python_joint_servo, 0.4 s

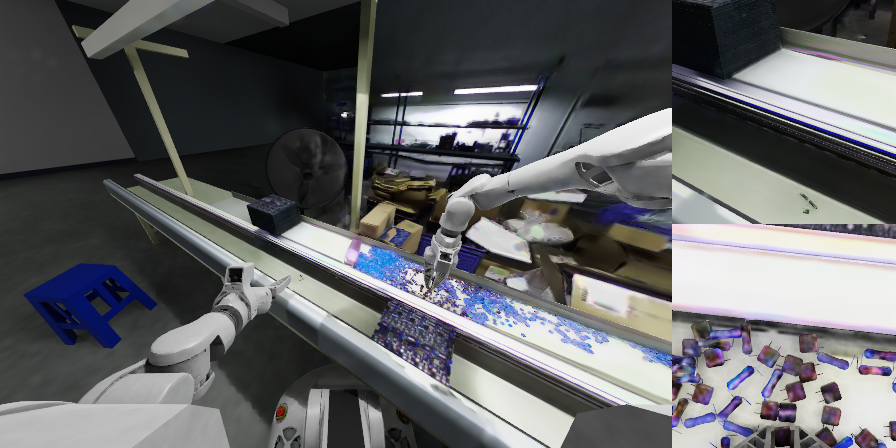R joints 41 -40 -150 -71 -1 41 41, 387 -337 142, 0 0 -100, 45 89 0, 8. L joints 110 0 -2 -162 -1 60 -1, 311 239 256, 89 0 -46, 0 -100 0, 118. Base. Camera -116 26 709, 86 0 -51, 0 -100 0
right.servo_j([0.709, -0.702, -2.615, -1.233, -0.019, 0.715, 0.719])
right.gripper.move(0.008)
left.servo_j([1.912, 0.000, -0.041, -2.827, -0.021, 1.040, -0.020])
left.gripper.move(0.118)
base.move(0.000, 0.000, 0.000)

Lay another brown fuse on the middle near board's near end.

right.servo_j([0.868, -0.799, -2.677, -1.556, 0.156, 0.375, 0.851])
right.gripper.move(0.000)
left.gripper.move(0.119)
